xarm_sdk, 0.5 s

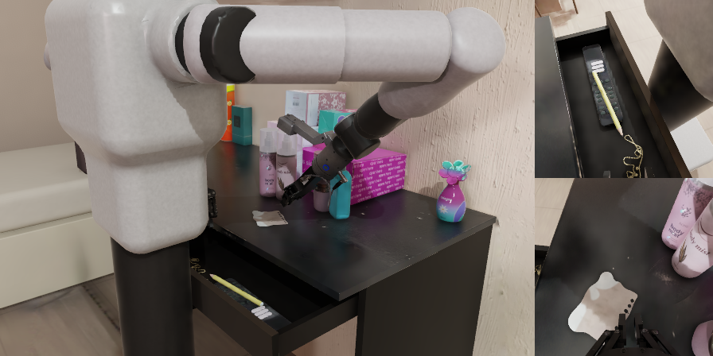R 352 55 42, -6 69 -72, 100 9 0, 9. L 150 112 23, -18 -53 -83, -95 30 1, 43. Camera -311 -697 411, 60 74 -30, 78 -63 0
right.set_servo_cartesian([351.8, 55.0, 42.0, -179.9, -43.6, 95.0])
right.set_gripper_position(110)
left.set_servo_cartesian([150.1, 112.0, 23.3, 179.5, -34.3, -107.3])
left.set_gripper_position(516)

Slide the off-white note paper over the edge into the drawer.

right.set_servo_cartesian([350.7, 69.0, 28.1, -179.9, -44.0, 94.9])
right.set_gripper_position(100)
left.set_servo_cartesian([178.7, 131.5, 38.8, 180.5, -37.0, -105.3])
left.set_gripper_position(534)
